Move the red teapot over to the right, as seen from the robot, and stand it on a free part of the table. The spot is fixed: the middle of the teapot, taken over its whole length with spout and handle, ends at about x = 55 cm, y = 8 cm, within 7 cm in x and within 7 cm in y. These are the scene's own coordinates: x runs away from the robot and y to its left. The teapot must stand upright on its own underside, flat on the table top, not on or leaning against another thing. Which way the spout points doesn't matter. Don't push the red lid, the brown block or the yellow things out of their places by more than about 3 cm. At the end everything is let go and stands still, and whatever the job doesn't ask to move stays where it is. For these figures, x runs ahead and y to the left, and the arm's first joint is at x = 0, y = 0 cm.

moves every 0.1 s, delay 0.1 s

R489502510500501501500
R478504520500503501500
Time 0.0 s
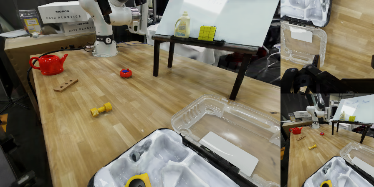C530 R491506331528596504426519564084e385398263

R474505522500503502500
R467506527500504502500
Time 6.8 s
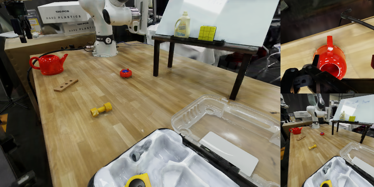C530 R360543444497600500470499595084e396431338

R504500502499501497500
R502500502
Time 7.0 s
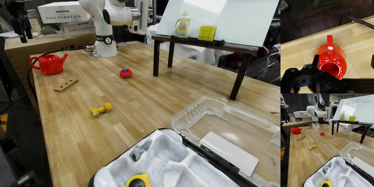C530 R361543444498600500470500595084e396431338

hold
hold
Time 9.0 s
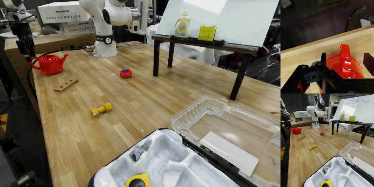C530 R362563438501600497470503595062e395438342

R498509501503500501500
R498509501503500501500
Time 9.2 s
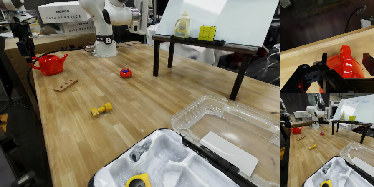C530 R362565438501600497470503595061e395438343

R497510502503500501500
R497509502503500501500
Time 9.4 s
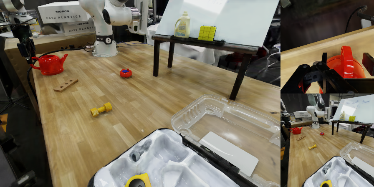C530 R362566438501600497470503595061e395439343

R497507502503500501460
R497504503503500501460
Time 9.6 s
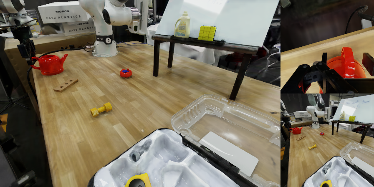C530 R362567438501600497470503595061e395439343

R497502503503500501460
R497501503503500501460
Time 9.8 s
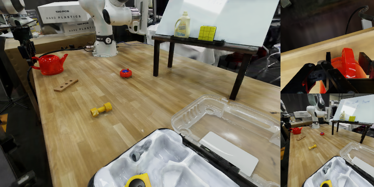C530 R362568438501600497470503595044e395440344

R498501502502500501460
R499501499502500501469
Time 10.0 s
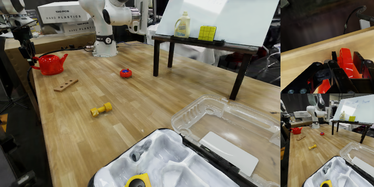C530 R361567438501600499470502595026e395440344

R500501498501500501478
R501501497500500500485
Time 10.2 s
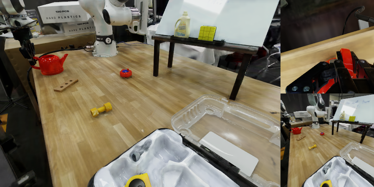C530 R361568439500600499470501595015e395440344

R501501497500500500485
R501501497500500500485
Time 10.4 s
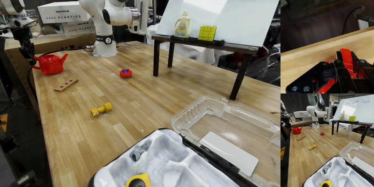C530 R361568439500600500470501595015e395440344

R501501497
R501501497
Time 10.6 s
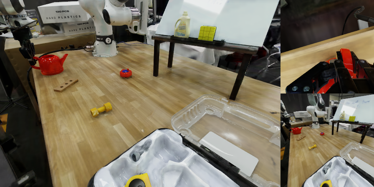C530 R361568439500600500470500595015e395440343

R501501498
R501501498
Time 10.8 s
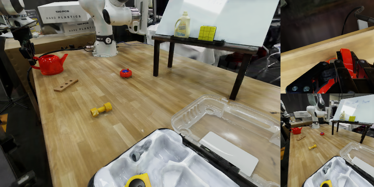C530 R361568439500600500470500595015e395439343

R501501498
R501501498
R501501498
R501501498
R501501498
R501501498
R501501498
R501501498
R501501498
R501501498
R501501498
R501501498
R501501498
R501490498
R501479498
R511467491
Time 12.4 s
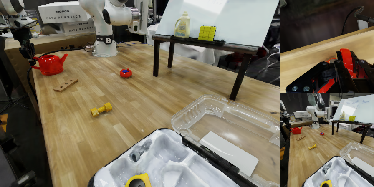C530 R361568438500600500470500595015e395439343

R522455487
R532453482
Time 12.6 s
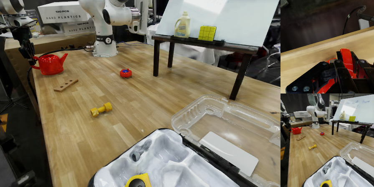C530 R363566437501600500470501595015e395437342

R537456477
R537462473
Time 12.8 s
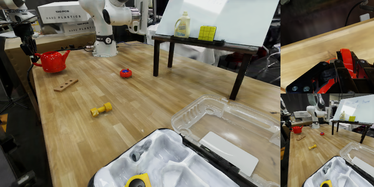C530 R369562435502600500471501596015e397433339

R524470478500498503490
R522475479501498504490
